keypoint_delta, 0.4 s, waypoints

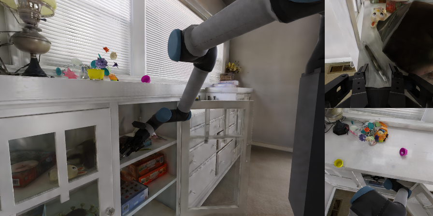R -191 322 793, -60 52 -61, -72 0 70, 37. Camera 352, 0 11 99, 100 0 0

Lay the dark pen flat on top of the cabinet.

R495508493504499496497499501
